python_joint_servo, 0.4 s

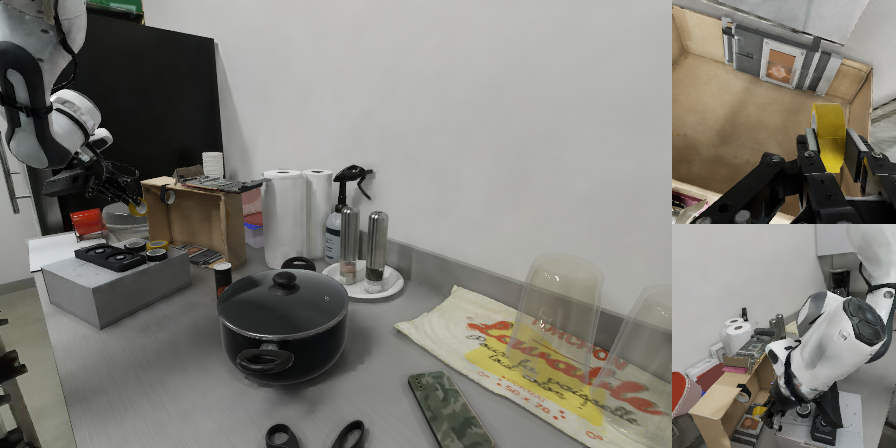R joints -9 47 54 -119 -112 135 87, 505 429 198, 60 14 -79, -50 84 -23, 20. Camera 270 -605 441, 68 67 -30, 71 -70 3
arm.servo_j([-0.158, 0.815, 0.944, -2.073, -1.955, 2.361, 1.526])
arm.gripper.move(0.020)

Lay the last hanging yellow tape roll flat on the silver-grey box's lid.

arm.servo_j([-0.003, 0.754, 0.830, -2.094, -1.736, 2.130, 0.858])
arm.gripper.move(0.000)
